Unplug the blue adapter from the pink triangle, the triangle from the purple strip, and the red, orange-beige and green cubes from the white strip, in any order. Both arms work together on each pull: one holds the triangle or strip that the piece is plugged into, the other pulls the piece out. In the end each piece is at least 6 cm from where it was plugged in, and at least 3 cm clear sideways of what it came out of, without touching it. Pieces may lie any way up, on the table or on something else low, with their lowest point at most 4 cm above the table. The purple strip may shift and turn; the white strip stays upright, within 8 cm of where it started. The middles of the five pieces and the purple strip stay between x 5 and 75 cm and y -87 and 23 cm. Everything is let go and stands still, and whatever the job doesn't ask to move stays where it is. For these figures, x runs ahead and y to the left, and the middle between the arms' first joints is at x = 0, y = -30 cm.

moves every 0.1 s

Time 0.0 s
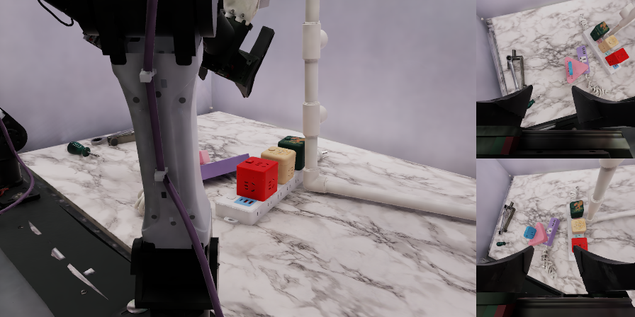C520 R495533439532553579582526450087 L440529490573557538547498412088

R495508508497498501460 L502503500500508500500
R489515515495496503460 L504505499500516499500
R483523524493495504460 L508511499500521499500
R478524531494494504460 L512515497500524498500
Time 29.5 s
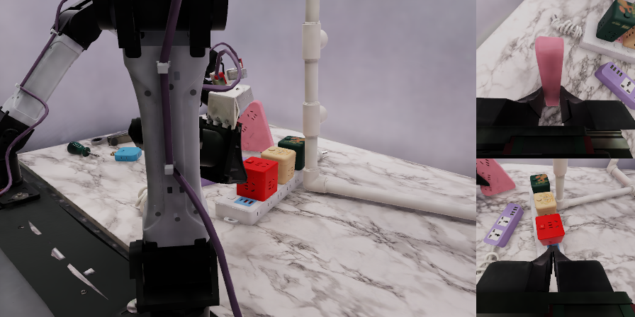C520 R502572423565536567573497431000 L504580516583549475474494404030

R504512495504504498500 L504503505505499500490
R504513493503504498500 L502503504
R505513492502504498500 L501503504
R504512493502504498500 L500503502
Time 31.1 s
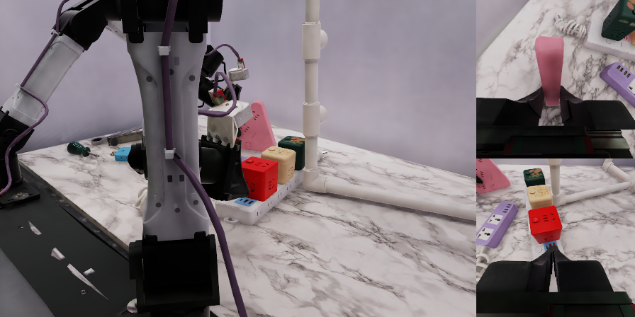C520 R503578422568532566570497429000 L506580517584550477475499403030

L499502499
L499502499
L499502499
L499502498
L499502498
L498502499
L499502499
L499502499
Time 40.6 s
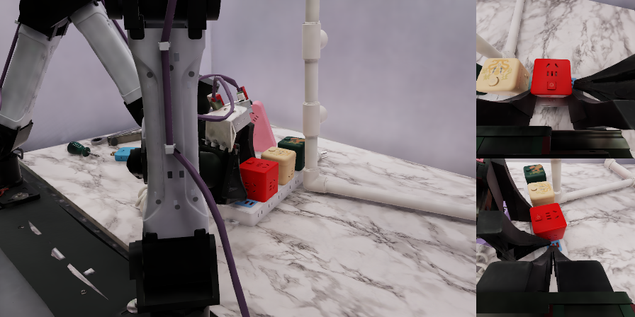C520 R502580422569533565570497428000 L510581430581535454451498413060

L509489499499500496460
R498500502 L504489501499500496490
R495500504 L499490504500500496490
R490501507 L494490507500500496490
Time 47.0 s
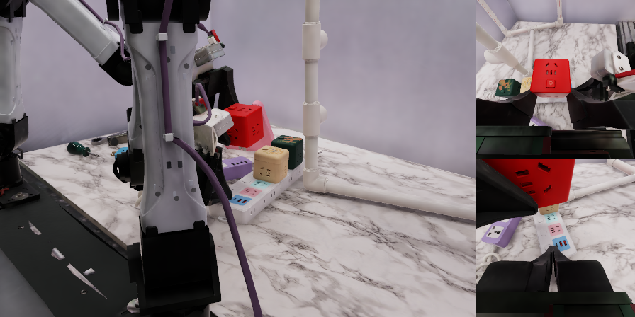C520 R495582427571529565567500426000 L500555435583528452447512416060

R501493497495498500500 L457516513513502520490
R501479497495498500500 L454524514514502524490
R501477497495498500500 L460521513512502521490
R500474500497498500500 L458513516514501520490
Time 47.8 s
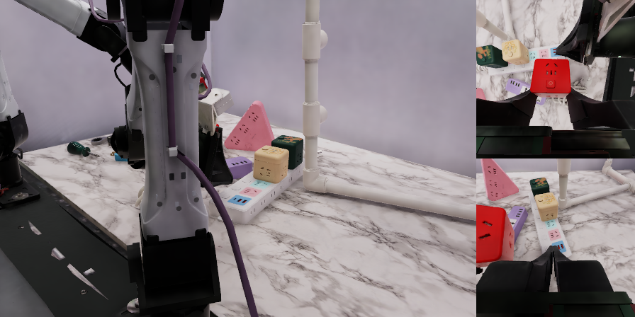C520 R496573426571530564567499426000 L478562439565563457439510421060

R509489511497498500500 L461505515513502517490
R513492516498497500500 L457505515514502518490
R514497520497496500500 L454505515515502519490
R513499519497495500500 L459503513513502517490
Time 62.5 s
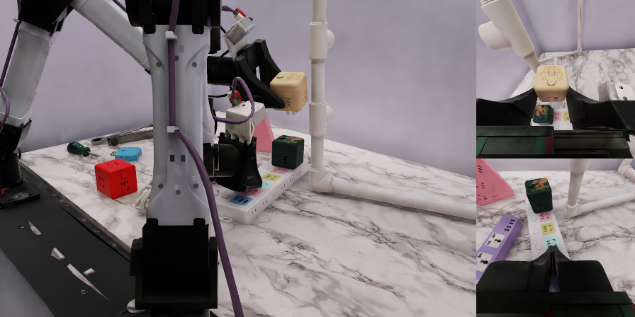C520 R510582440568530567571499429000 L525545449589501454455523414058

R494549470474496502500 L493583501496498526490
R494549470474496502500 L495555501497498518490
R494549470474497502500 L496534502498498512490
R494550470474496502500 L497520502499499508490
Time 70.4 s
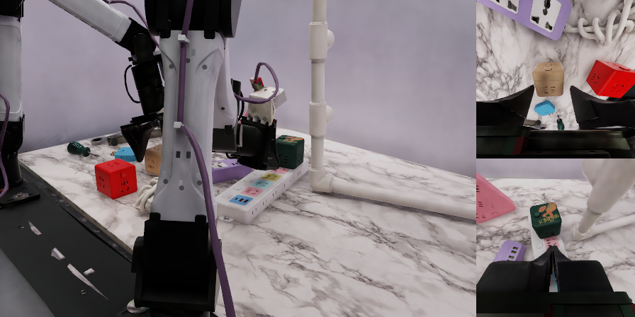C520 R520579458567533567571498430000 L455582475525595480443498418080

L518445509492498484500
L533456505490498481500
L540472499489499481500
L539486496488499483500
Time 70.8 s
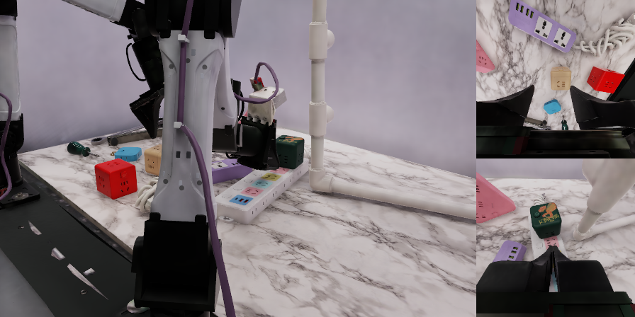C520 R520579458567533567571498430000 L464570477541587474444501417080

L545493498488498483500
L551495501489497482500
L554494502489497481500
L557492503490496480500
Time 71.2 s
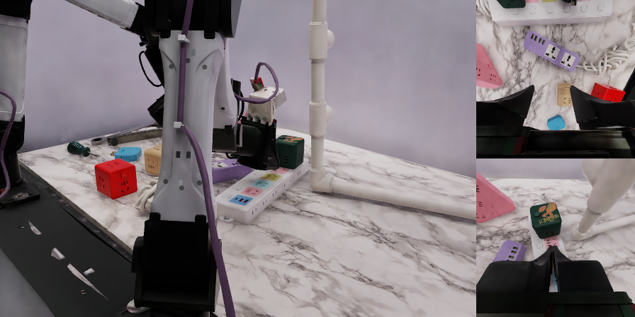C520 R520579458567533567571498430000 L476570476552578465446499416080

L559490502489496479500
L560490502490496478500
L560490501490497478500
L561489500490497477500
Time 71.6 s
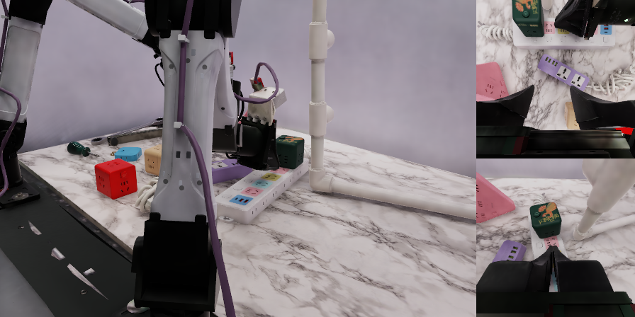C520 R520579458567533566571498430000 L491571477564566461450498414080

L561488501490497477500
L559488499490498477500
L554488498491499479500
L547487498493499480500
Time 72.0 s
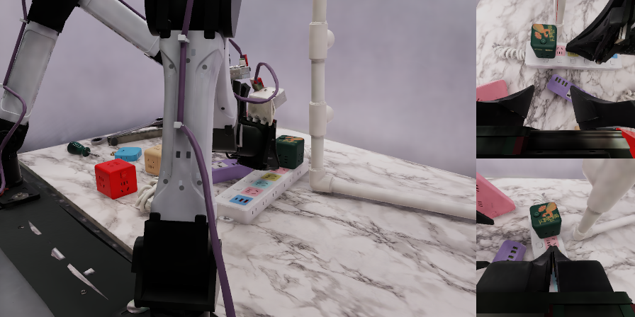C520 R520579458567533566571498430000 L504573477574551457452496412080

L540486498495499482500
L532484499497499484500
L526487498497499486500
L520491498498499488500
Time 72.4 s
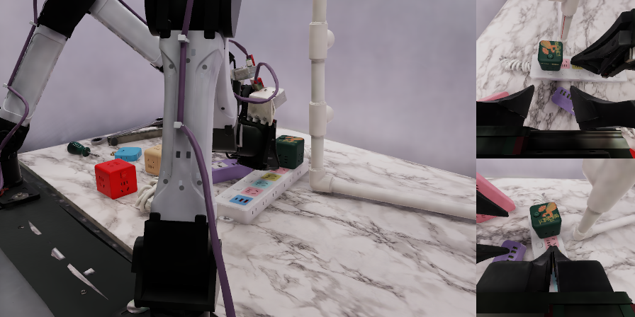C520 R520579458567533566571498430000 L512573476580541456453497412080

L517495498498500490500
L513500497498500492500
L511503496498500493500
L509505496498500494500
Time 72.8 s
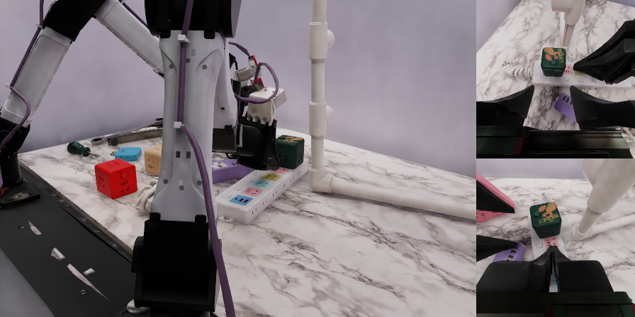C520 R520579458567533566571498430000 L516573476582536456454498411080

L508504496499500494500
L505504496499500495500
L503503497500500496500
L501502497
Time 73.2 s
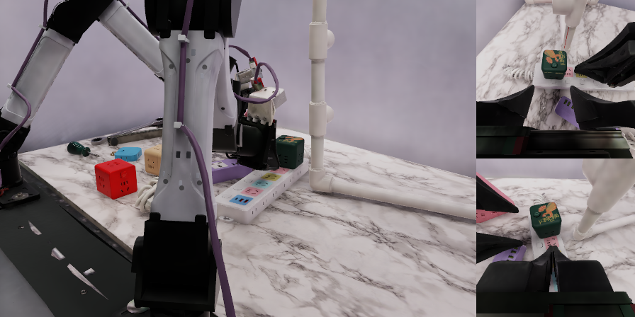C520 R520579458567533566571498430000 L517573476583533456454498411080

L500502498
L500502498
L499503497
L499503498
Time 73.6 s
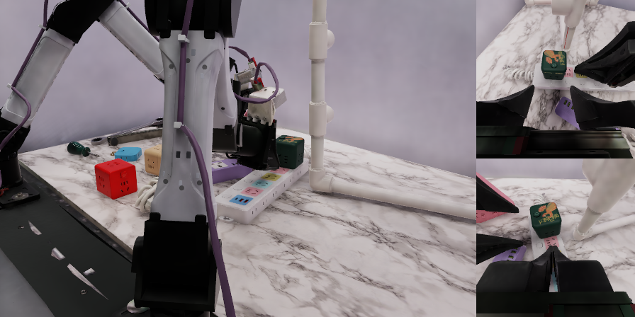C520 R520579458567533567571498430000 L517574475584532456453499411080

L500501498
hold
hold
hold
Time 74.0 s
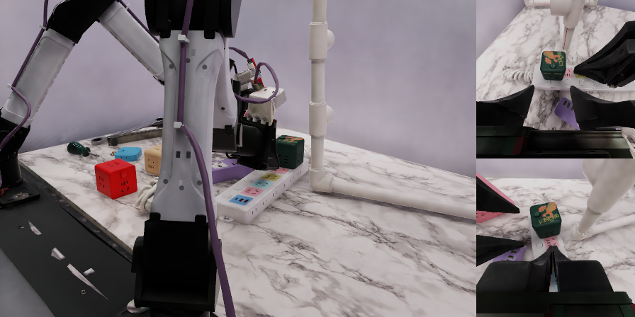C520 R520579458567533567571498430000 L517574475584531456453500412080

hold
hold
L511504494
R500501500 L523507487500502501500
L531508484
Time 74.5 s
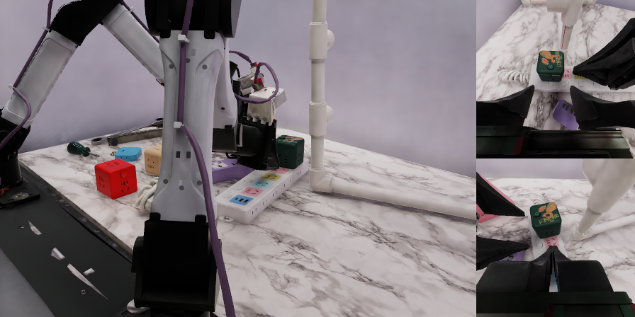C520 R520579458567533567571498430000 L520577472583531453451498413080

R501501500500501500500 L535503485501501499500
R501502501 L529499492
R501502501 L524497498501497499500
R501503500 L519497502501496500500
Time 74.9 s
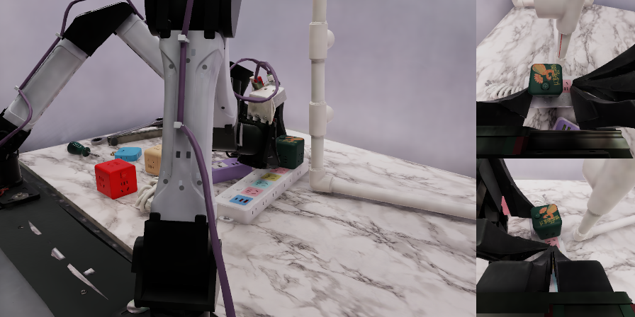C520 R520578458567532567571498429000 L527579466581531450448498414080

R502505499499502500500 L517497503501496500500
R501506499 L514496503501497500500
R502506499 L512495504501497500500
R502507499 L508495505501497500460
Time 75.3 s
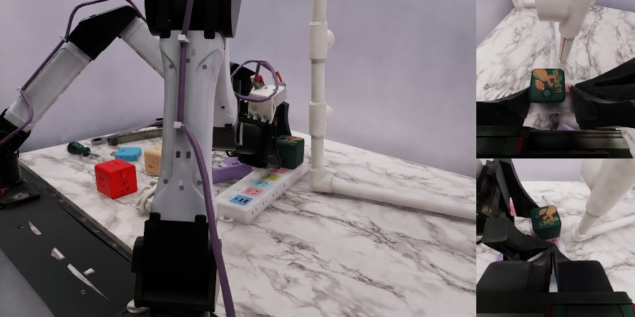C520 R520578458568532566570498429000 L530580465581531451449498414074

R501507499 L506495505501497500460
R500507499 L506495505501497500460
R500507499 L505495504501498500460
R501507499 L505495504502498500460
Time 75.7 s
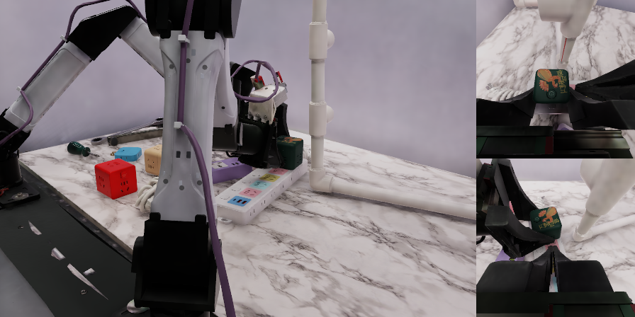C520 R520579458568532566570498428000 L530580466582531451449498414058

R501506499 L505495504502498500460
R497504501 L502495506
R493502503 L498495508
R489502506 L493495510
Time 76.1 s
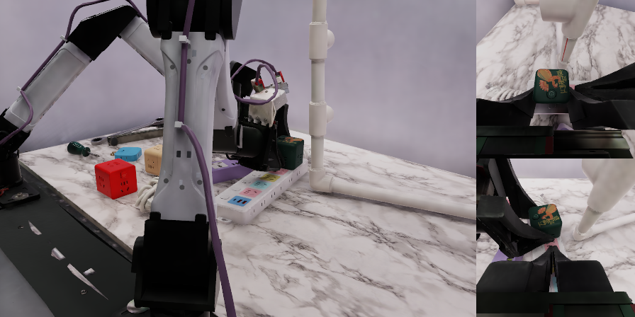C520 R520580458569532565569498428000 L530580466582532452450497413058

R486503508 L488495512
R484506508 L485495511
R486509507 L482495513
R490513502497501500500 L481495514
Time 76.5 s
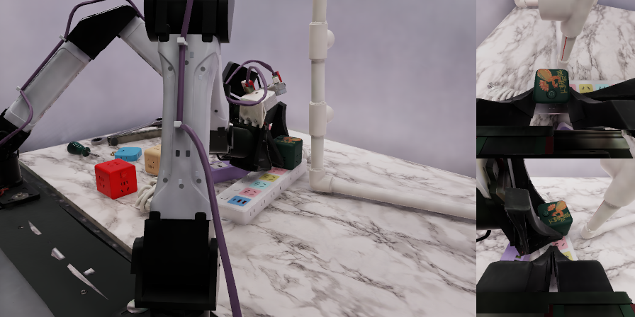C520 R516581461568532566570498428000 L529580466582531452450498413058

R493516499496501500500 L482495513
R495523492492500500500 L484495511
R495533486487499501500 L486495510
R495545478482497502500 L487486511501500497490
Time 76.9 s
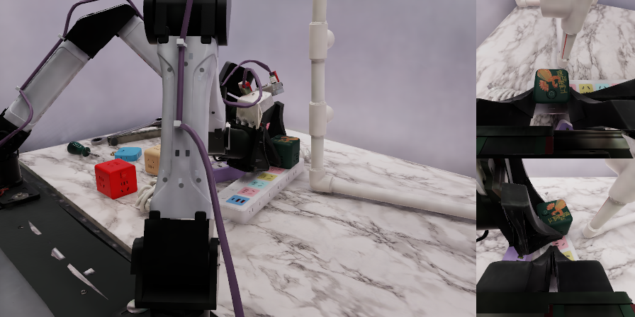C520 R515582462570531565568498427000 L528580467582531452450499413058

R493556472477496503500 L487478512502501495490
R493557471477496503500 L487478512502501495490
R493555472477496503500 L490468512502501493490
R493555472477496503500 L493460511503502490490
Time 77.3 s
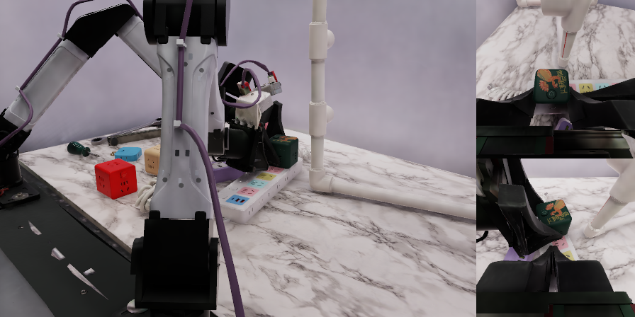C520 R514582463570531565569498427000 L528580468583531453450499413058

R493555471477496503500 L494458510503502490490
R493555471477496503500 L495453510505503487490
R493555471477496503500 L497448510507504485490
R493555471477496503500 L497444510508504484490
R494555471476496503500 L498444509508504484490
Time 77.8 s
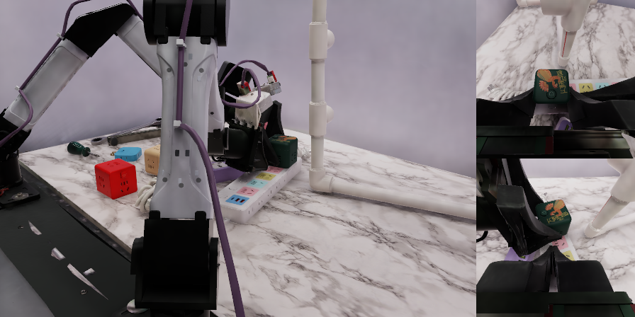C520 R514582463569531565569499427000 L527580468582531453450500413058

R494555470476496503500 L498441509505503485490
R494555470476496502500 L499439509501502485490
R494555470476496502500 L500436509499502486490
R494555470476496502500 L500433509502503483490
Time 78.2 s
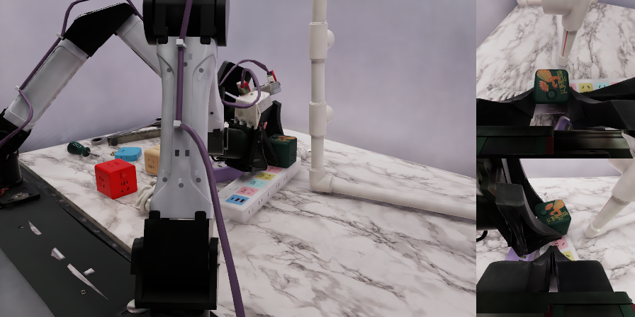C520 R514582463569531565569499427000 L527580468582531453451499413058

R495555470476496502500 L501430508507504480490
R495555470476496502500 L502430507508505480490
R495555470476496502500 L501430508508505480490
R495555470476496502500 L502431507507505480490
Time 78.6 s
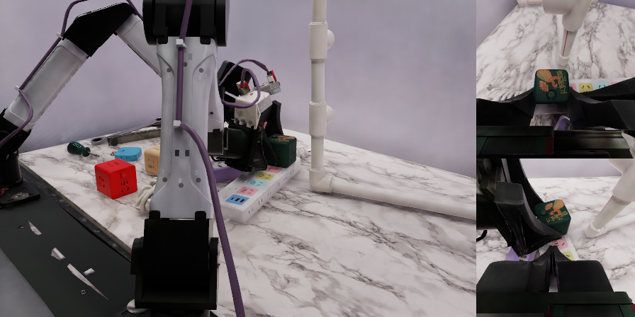C520 R514582463569531565569499427000 L527580468582532453451499413058

R495555470476496502500 L502430507507504480490
R495555469476496502500 L502431507507504480490
R495555469476496502500 L502430507507504480490
R496555469476496502500 L503431507506504480490
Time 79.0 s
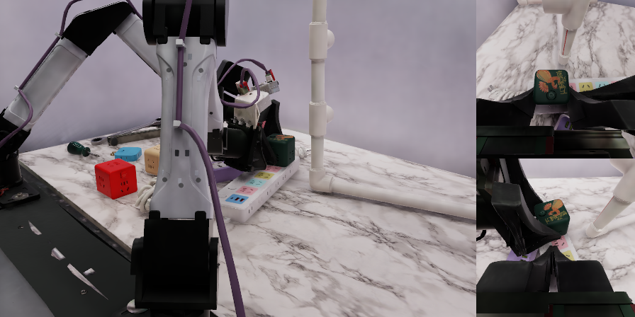C520 R513581464569530566569500428000 L526579469582532453451500413058

R497555468476496502500 L504433505506504481490
R498556467475497502500 L507435503506504481490
R499559465474498502500 L508438500505504482490
R499562462472498502500 L509444498504504484490
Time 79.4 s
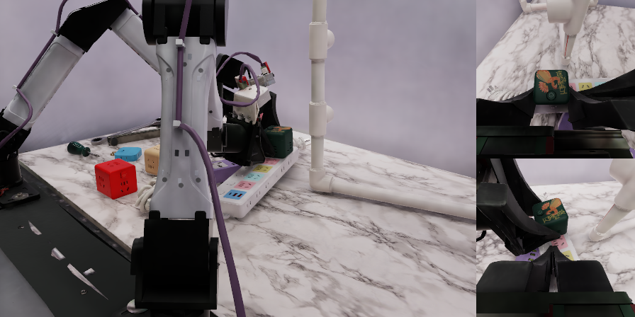C520 R513578466568526568570504429000 L525574472584530454450505413058

R499567459470498502500 L508450495503504485490
R499572456467498502500 L508457492502504487490
R498576455466497502500 L508464492501503489490
R498580454464497502500 L508470492499503491490
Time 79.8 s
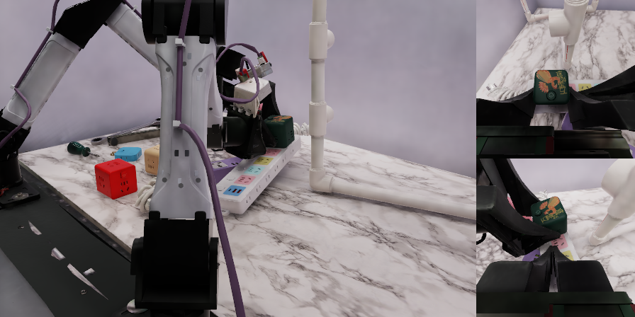C520 R513574467569522568569508428000 L526569473585527454450510414058

R497584453463496502500 L507475492499503492490
R497586452462496502500 L506478494499503493490
R497587452462496502500 L506479495499502493490
R497587452462496502500 L506479496499502493490
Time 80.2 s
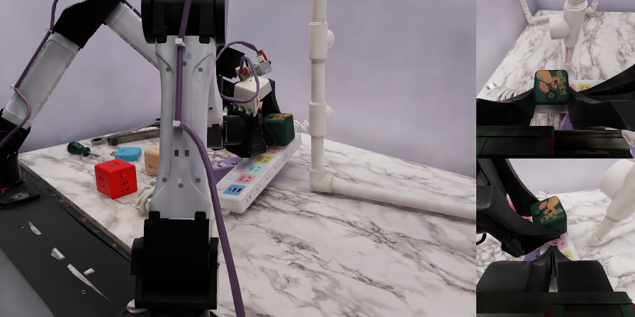C520 R514573467570521568568508428000 L526568473585526454450511414058

R496587452462496502500 L506480495499502494490
R496588452461496503500 L506481496499502494490
R496589452461495503500 L506482495500502494490
R496590452461495503500 L506483495500502494490
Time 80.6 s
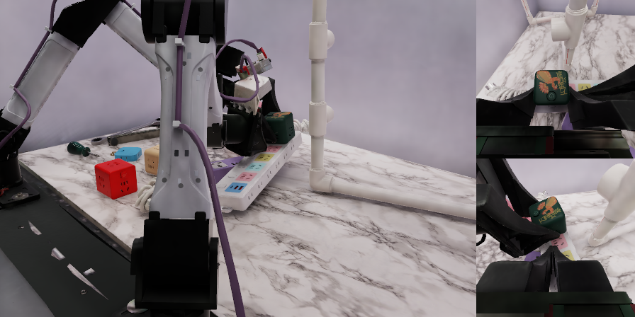C520 R514572467570521568568509427000 L526567473585525454451509413058

R495591453460495503500 L506484495501503493490
R495592453460495503500 L506485495501503493490
R495592453460495503500 L506485495501503493490
R495592453460495503500 L506485496501503493490
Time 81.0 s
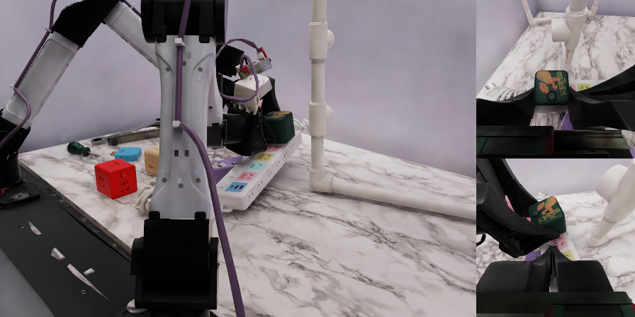C520 R514572467571521568568509427000 L526567473585525454451509413058

R495592453460495503500 L507490495500502496490
R495592453460495503500 L509495494500502498490
R495592453460494503500 L510503493499501501490
R494594453459494503500 L511513491498501504490
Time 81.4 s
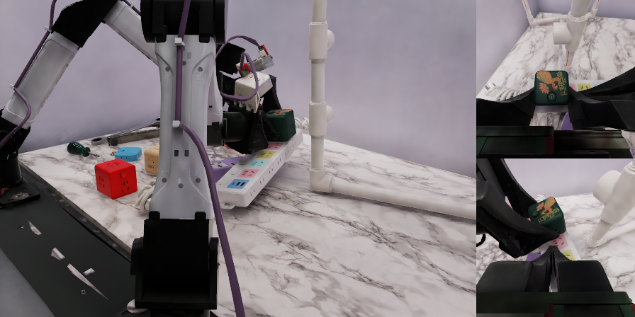C520 R514571467572519567566510426000 L526566473585525454451507413058

R493597453459493504500 L510522491498500506490
R492599453458493504500 L510531490497500508490
R492601453457492504500 L508540490497499509490
R491602453457492504500 L507547491497499509490
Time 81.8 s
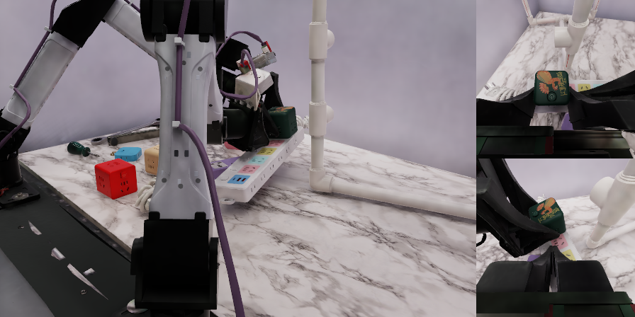C520 R515569467573518567566511425000 L527564473585527454451506413058

R491604453456492504500 L507548491497499509490
R491604453456492504500 L506552491497499509490
R491603454456492504500 L505556491497499509490
R491603454457491504500 L504558492497499509490
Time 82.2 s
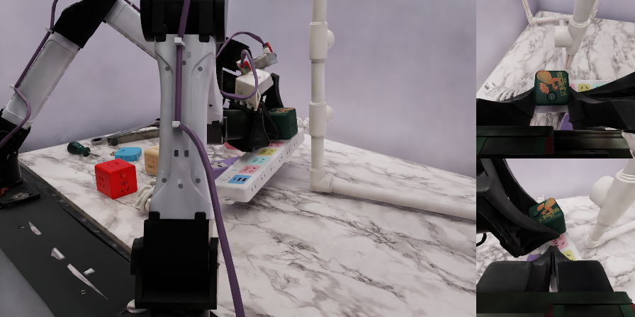C520 R515570467573518566565511425000 L527565473584527454451504413058

R491602454457491504500 L503558492498499509490
R491601455458491504500 L503559493498499508490
R491599456458491504500 L502560494499499508490
R491598456458491504500 L502562495499499508490
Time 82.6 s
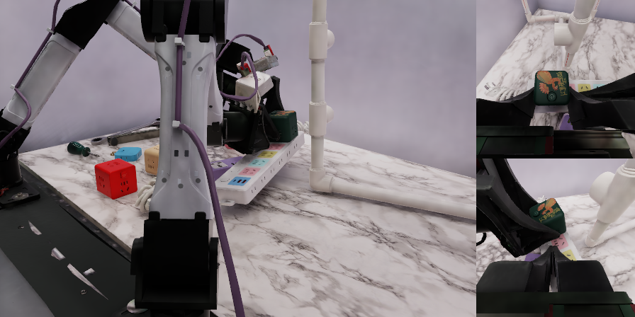C520 R515571466573519566565510425000 L528566472584527453451502413058

R490598457459491504500 L501562495499499507490
R490597457459491504500 L501561495499499507490
R490596457460491504500 L501560495500499507490
R490595457460491505500 L500559496500499507490
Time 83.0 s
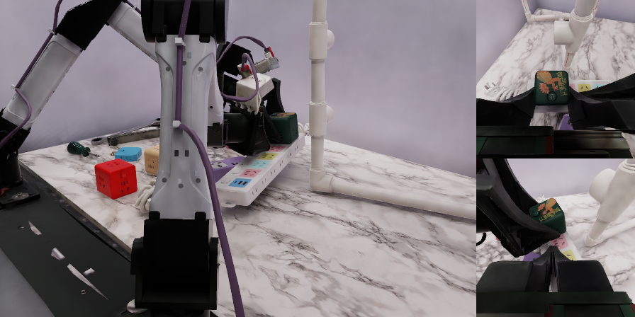C520 R515571466573520565565509425000 L528567472584527453451502413058

R489594458460491505500 L500558496500499507490
R489594458460491504500 L500558496500499507490
R489593458460491504500 L499557496500499507490
R488589460462491504500 L498552499500498507490
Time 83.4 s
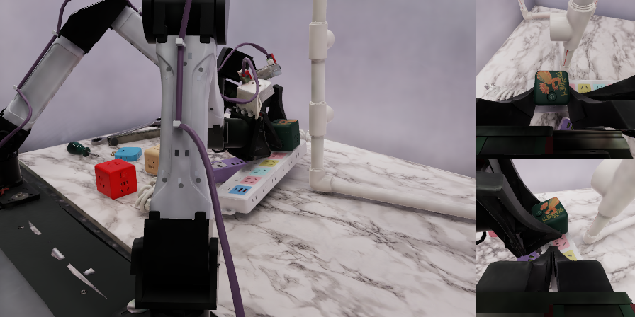C520 R516576465573524564565504424000 L529571469583528452450501414058

R488582462465491505500 L497544503500498506490
R489574465469491505500 L496535507501497505490
R489568467471492505500 L496528510502497504490
R490564468473492504500 L497522510503497503490
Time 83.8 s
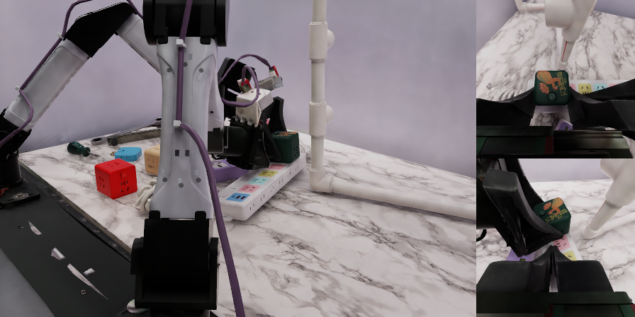C520 R515581463571529563567499425000 L528577468582529451449496414058

R491561469474493504500 L498518510504497502490
R492558469475494503500 L498514511504497501490
R492558469476494503500 L498514510504497502490
R492558469476494503500 L498514509504498502490
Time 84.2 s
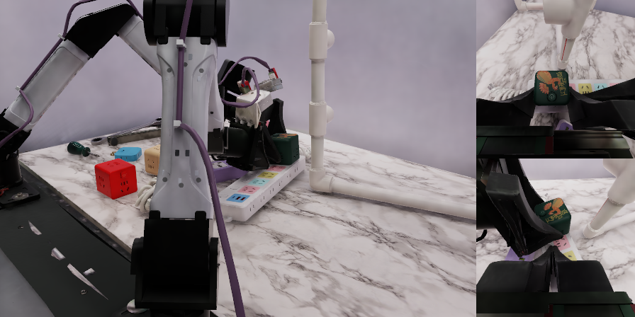C520 R515581463571530563567499426000 L528578467582529450449497414058

R492557469476494504500 L499513507503498502490
R492556469476494504500 L498511507502498503490
R492556469476494503500 L498511507502497503490
R492556469476494503500 L498511507501497503490
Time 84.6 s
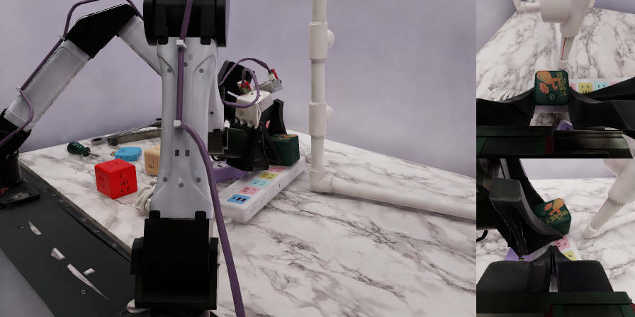C520 R515581463571530563567498426000 L528578467582529450448499415058

R494542477482495503500 L498510507501497503490
R496528485488497502500 L498510506501497503490
R497514492494498501500 L498510506501497503490
R499501499499500500500 L498509506500497504490
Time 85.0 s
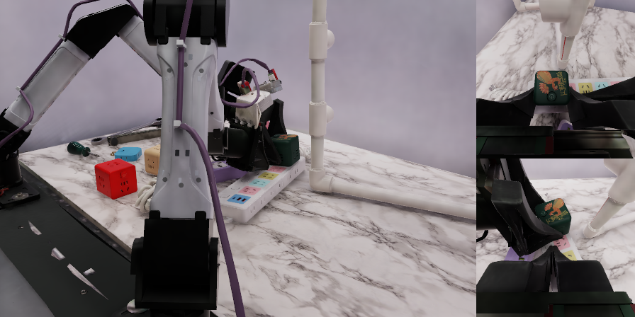C520 R515581463571530563567499426000 L529578468582529451448500414058

R499496499499501500500 L498509505500497504490
R500489498498502500500 L497509503499498504490
R503488497498508500500 L496508500498500504490
R506486495498514501500 L496507498498501504490
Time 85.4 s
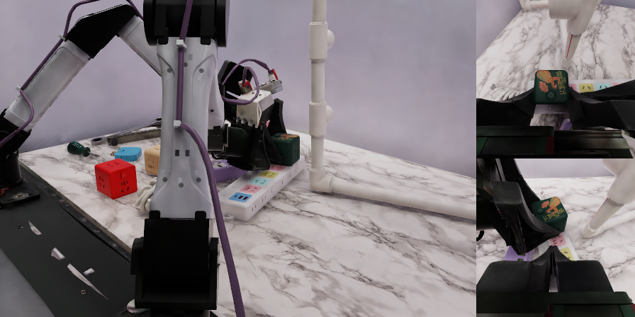C520 R516581463574531560564497423000 L529579470584530454451502413058

R507488494499518501500 L496507496498501503490
R507494491499520501500 L496507496498501503490
R506500489498515500500 L496507496498501503490
R504507487496510500500 L496507496498501503490
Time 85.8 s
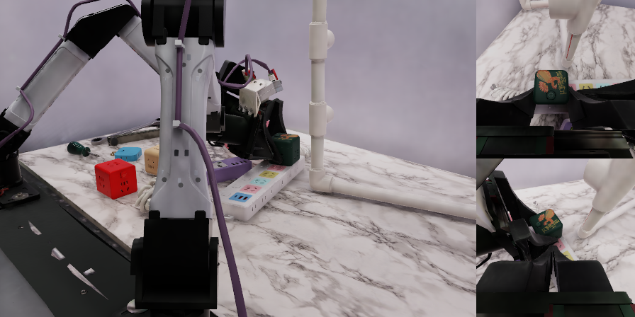C520 R517576464582531549551500414000 L529579470584530454451502413058

R502510488495506499500 L496507496498501503490
R501508491496503499500 L496506496498501503490
R500505494497502499500 L496506497498501503490
R499503496 L496506497498501503490
